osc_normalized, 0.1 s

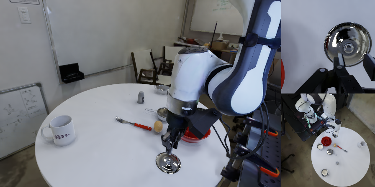R 390 146 73, 0 1 -100, 9 100 1, 34. Camera 245 532 481, 55 -71 -45, -77 -63 5

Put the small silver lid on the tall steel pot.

[0.004, 0.004, -0.050, 0.000, 0.000, 0.000, 0.22]
